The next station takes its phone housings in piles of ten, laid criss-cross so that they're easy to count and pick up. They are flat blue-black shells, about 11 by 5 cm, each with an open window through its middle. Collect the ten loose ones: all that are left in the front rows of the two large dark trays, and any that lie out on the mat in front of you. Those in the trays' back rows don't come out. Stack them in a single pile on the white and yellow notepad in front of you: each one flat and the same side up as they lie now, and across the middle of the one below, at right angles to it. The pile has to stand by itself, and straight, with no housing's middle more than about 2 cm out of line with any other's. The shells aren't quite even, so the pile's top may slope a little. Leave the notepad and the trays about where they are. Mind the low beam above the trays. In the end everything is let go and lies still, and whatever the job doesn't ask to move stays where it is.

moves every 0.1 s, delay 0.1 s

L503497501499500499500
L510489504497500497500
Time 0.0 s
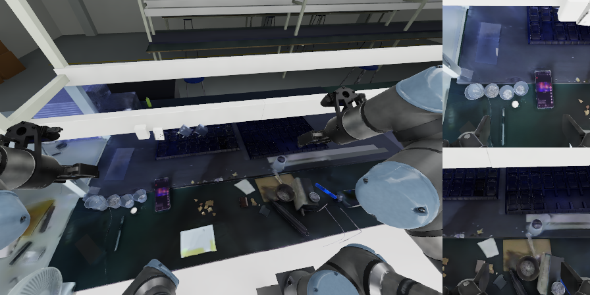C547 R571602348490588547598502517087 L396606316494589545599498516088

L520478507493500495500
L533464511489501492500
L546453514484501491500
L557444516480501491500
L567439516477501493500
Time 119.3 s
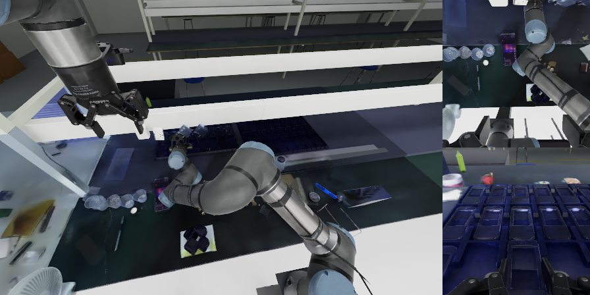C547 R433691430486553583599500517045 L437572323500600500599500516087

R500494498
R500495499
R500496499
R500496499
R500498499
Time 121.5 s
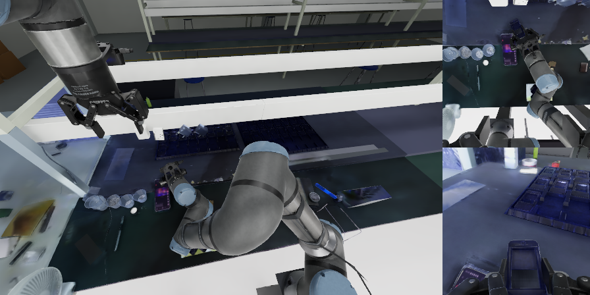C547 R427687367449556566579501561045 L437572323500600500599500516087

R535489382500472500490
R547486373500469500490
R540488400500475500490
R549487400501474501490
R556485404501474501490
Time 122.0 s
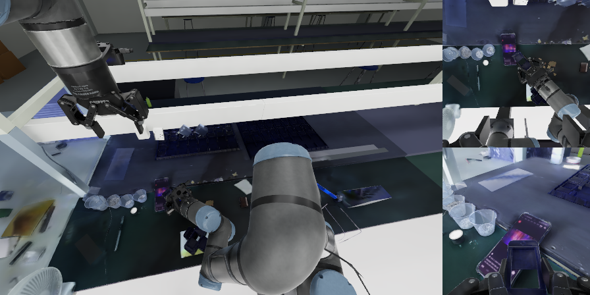C547 R438684333433555549559501580045 L437572323500600500599500516087

R564484403501472501490
R569482407501472501490
R569482416501474501490
R564484429501477502490
R554486445501481502490
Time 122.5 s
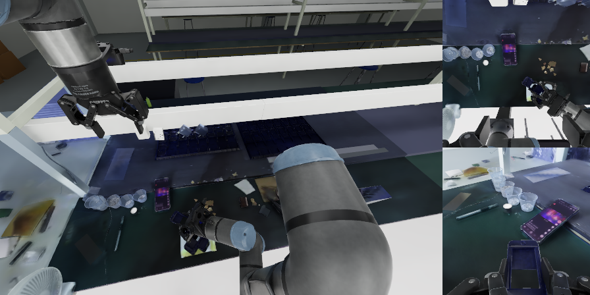C547 R458679306421554529535501594045 L437572323500600500599500516087

R540490461501486501490
R526493476501491501490
R515496486501495500490
R508498493
R503500496
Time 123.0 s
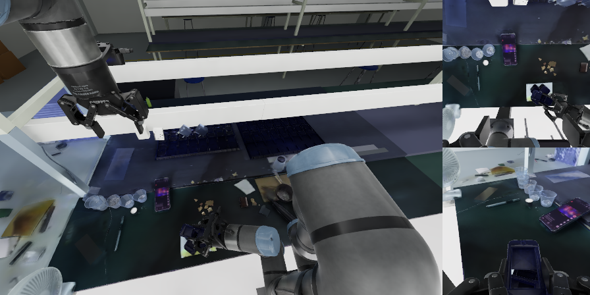C547 R467676297418553521524500597045 L437572323500600500599500516087

R501500498
hold
hold
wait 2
R500504501500506500490
R500509502500511500490
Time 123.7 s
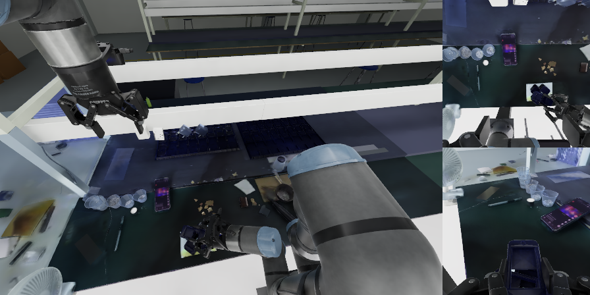C547 R468676296418553520524499597045 L437572323500600500599500516087

R501513502499517500490
R501516502500520500490
R501517502500522500490
R501518502500523500490
R501517502500518501490
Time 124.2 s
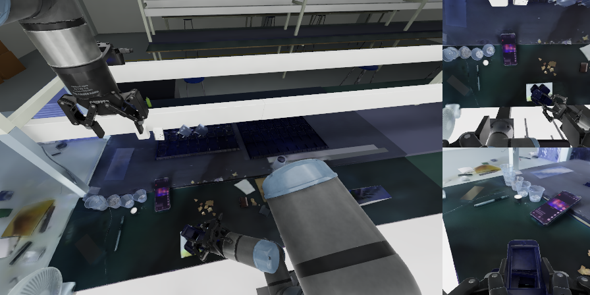C547 R468680296423553535542500591045 L437572323500600500599500516087

R501517501500512500490
R501515501500507500490
R501513500500503500490
R501510500500501500514
R501508500500501500512
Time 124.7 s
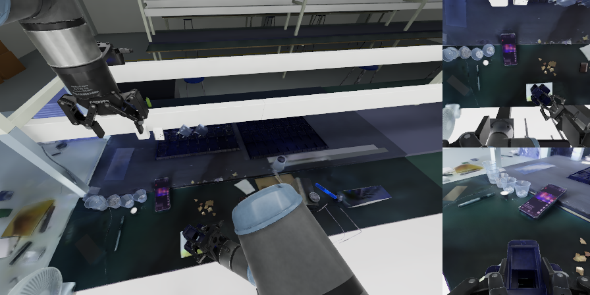C547 R468685297427553543551500586045 L437572323500600500599500516087

R501506500500500500512
R500504500500500500512
R500501501500500500512
R500499501
R500493500
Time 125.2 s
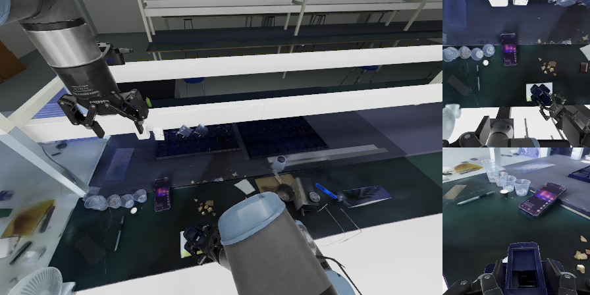C547 R468686297427553543551500586057 L437572323500600500599500516087

R500488500
R500484500500492500463
R500481499500484500463
R500480498500476500463
R499478498500471500490
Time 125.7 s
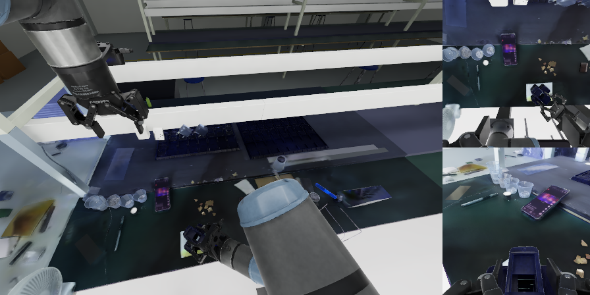C547 R468682297424554537544500590046 L437572323500600500599500516087

R499477497500468501474
R499476497500467501490
R499476497500466501500
R500475497500466501500
R500480498500474501500
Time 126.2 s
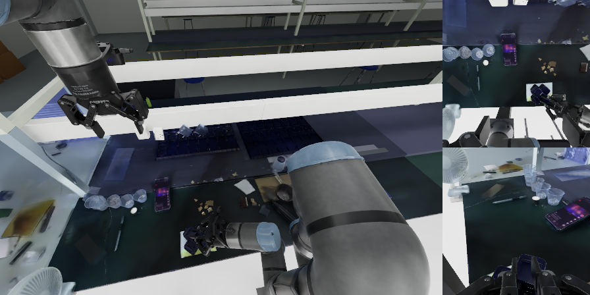C547 R468676295416554509511500599020 L437572323500600500599500516087

R501485499500482501500
R501490500500490501500
R501495500500495501500
R500498501
hold
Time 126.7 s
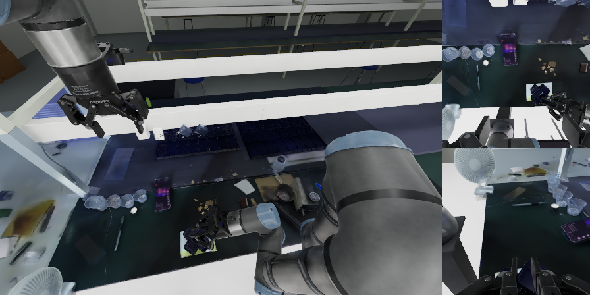C547 R468673295415553497496500600020 L437572323500600500599500516087

hold
hold
hold
R497502502500501499500
R490503510500504499500
R478506522499508498500
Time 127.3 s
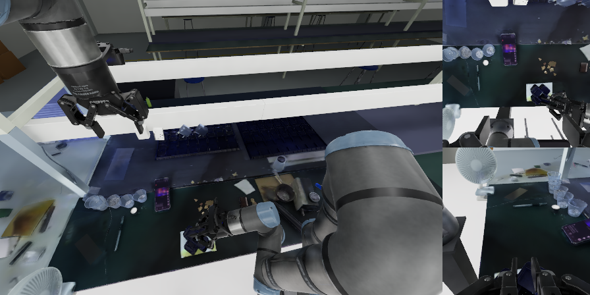C547 R468672296415553496496500600020 L437572323500600500599500516087

R463509537498513497500
R449513554498518496500
R436516571497522495500
R426519586497527494500
R419521600497531494500
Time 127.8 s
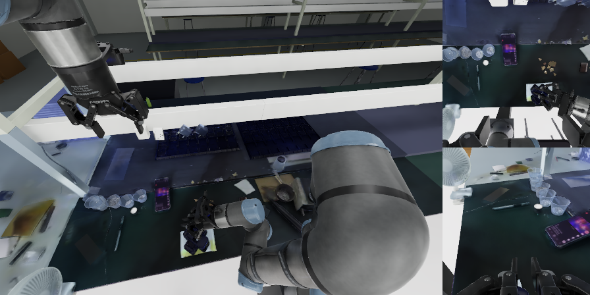C547 R456676308417556507510502599020 L437572323500600500599500516087

R437516580498525495500
R436517588498528496500
R435518596498530496500
R431519611498535496500
R446515590499529497500
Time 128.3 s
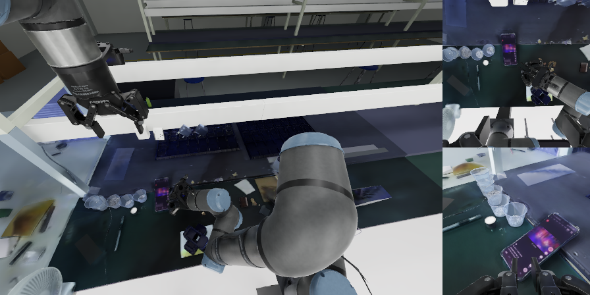C547 R432682338427561531542503591020 L437572323500600500599500516087

R447515598499531498500
R451514603500533498500
R451513614501537499500
R455512620503539499500
R461510621504540500500
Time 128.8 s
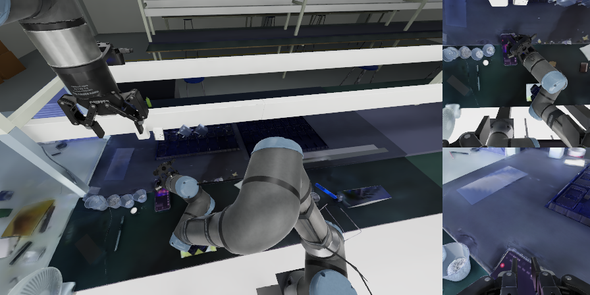C547 R415687370444563554571502571020 L437572323500600500599500516087

R469508616505539501500
R477505608506537501500
R485502599507535502500
R491500587507531502500
R496498575507528502500
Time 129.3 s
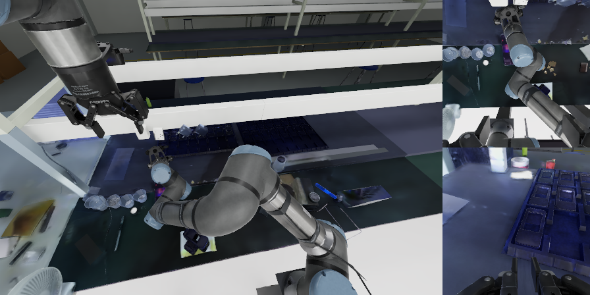C547 R407689404469559575592500538020 L437572323500600500599500516087

R500497562507523502500
R501497548506518502500
R502498534504513501500
R502498521503508501500
R501499511502505500500
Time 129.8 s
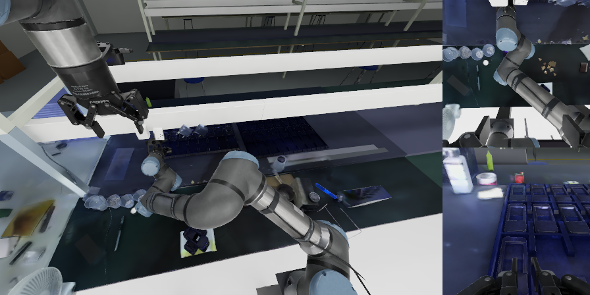C547 R406688419484554582598500520020 L437572323500600500599500516087

R500499505501503500500
R500500502
hold
hold
hold
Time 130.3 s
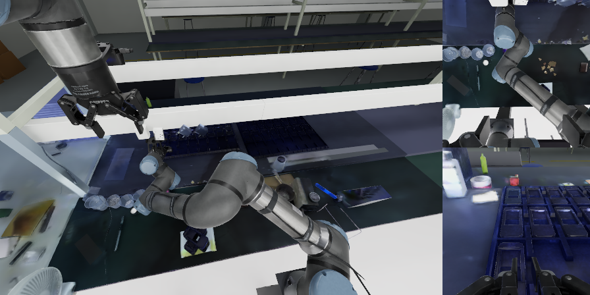C547 R407688421486553584599500516020 L437572323500600500599500516087

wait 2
R499504502
R498508506
R498512509
R498514512
R499511510
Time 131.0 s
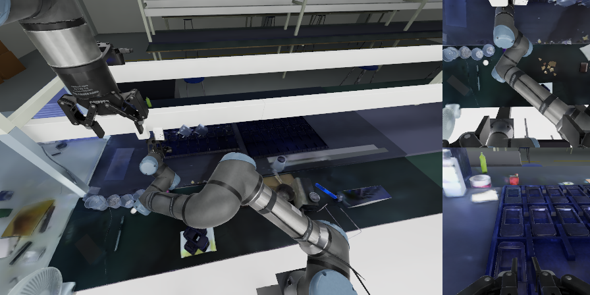C547 R406690422487553584599500516020 L437572323500600500599500516087

R499512509
R500512507
R500510505
R500509503
R501509502
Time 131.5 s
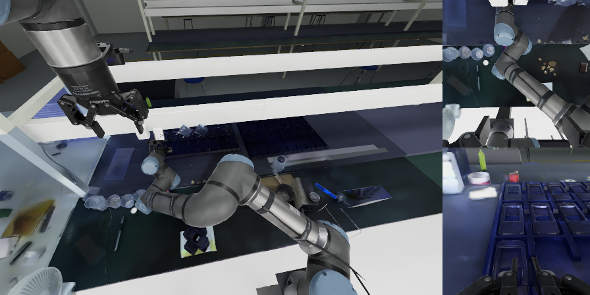C547 R406694424487553584599500516020 L437572323500600500599500516087

R501507502
R501506501
R501504501500499500479
R500502501500499500479
R500501501500500500479
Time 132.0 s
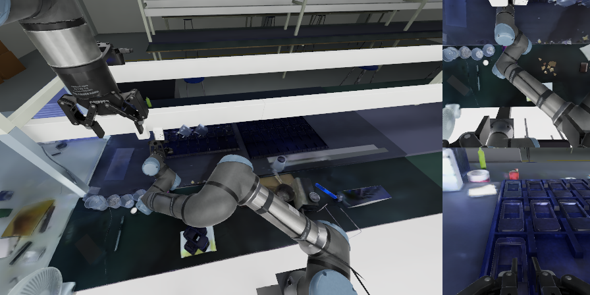C547 R406695424486553584599500516020 L437572323500600500599500516087

hold
R501500501500500500490
R501500501500500500494
R501498501500500500494
R501495500500500500494
R500490500
R500485500
R500480497
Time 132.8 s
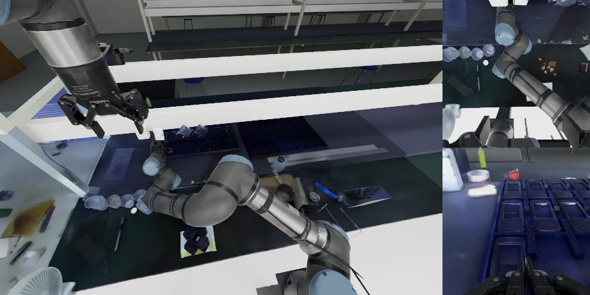C547 R406695425487553584599499516005 L437572323500600500599500516087

R500476494
R500480494
R500485494
R499489496
R499492497
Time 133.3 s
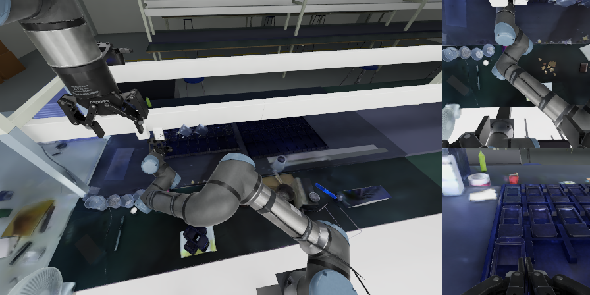C547 R407691424487553583599499516005 L437572323500600500599500516087

R499494498
R499495498
R499495499
R499497499
R499498500
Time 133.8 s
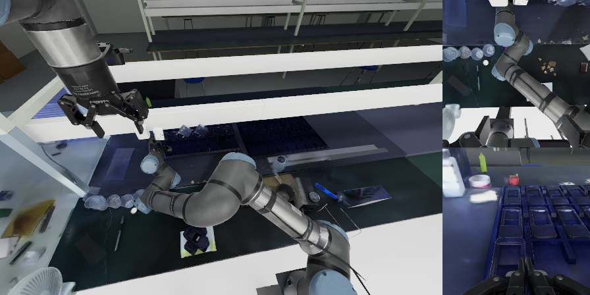C547 R406689423486553584599500516005 L437572323500600500599500516087

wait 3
R500500499
R500500494499497500494
R501500487497493499494
R501499477495488498494
R503498466493483497494
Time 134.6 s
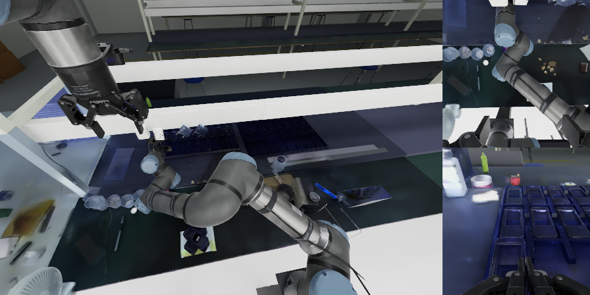C547 R406689421484554582598499520005 L437572323500600500599500516087

R505496455492478497494
R509494443491473496494
R513491430491468496494
R519489418491464497494
R526486406492461497494
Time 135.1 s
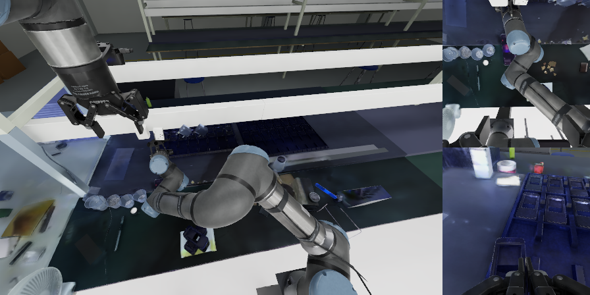C547 R409687406466562570590499545005 L437572323500600500599500516087

R534483394493458498494
R543480384494456499494
R552477375496454501494
R543482402497464502494
R549480398499464503494
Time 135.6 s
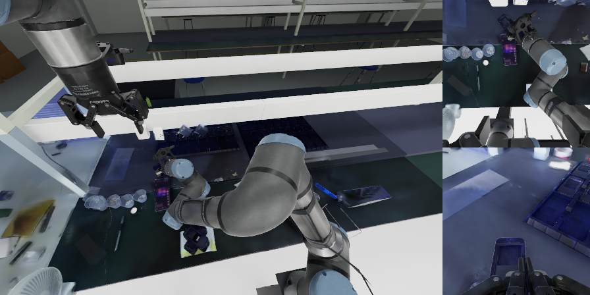C547 R420681373441567545562502579005 L437572323500600500599500516087

R556479393500463504494
R567477383501461505494
R555481406501469505494
R561480402501468506494
R565480401502468507494
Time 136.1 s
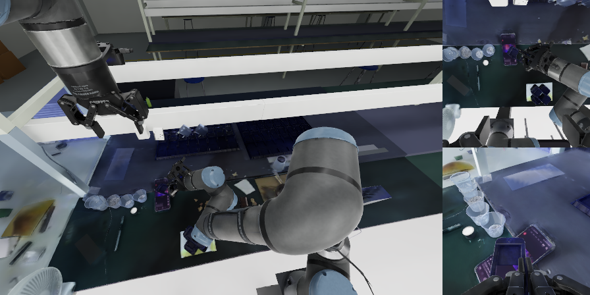C547 R435676345427564523533504594005 L437572323500600500599500516087

R572479396503467508494
R558484418502475507494
R559484421503476507494
R557485426503478507494
R555486430503479507494
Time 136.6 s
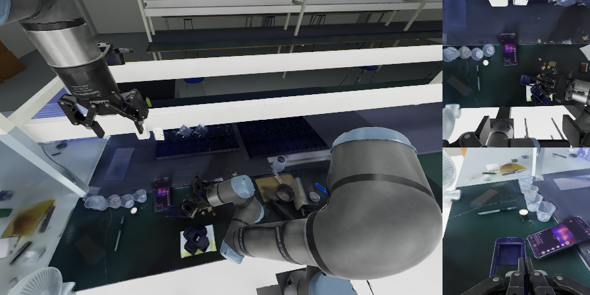C547 R455670316419558499501503600005 L437572323500600500599500516087

R550488438502481507494
R539491453502486505494
R526494469501491504494
R516497482501495502494
R508499491
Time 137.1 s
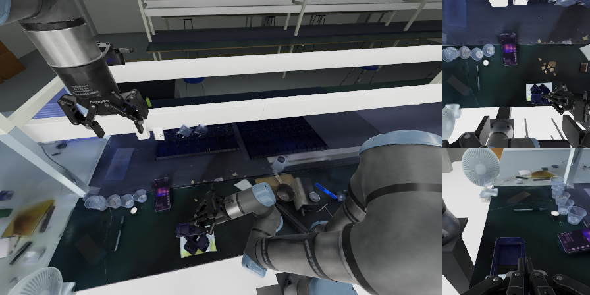C547 R467666301416553487485500599005 L437572323500600500599500516087

R504500495
R502500497
R501500498
hold
hold
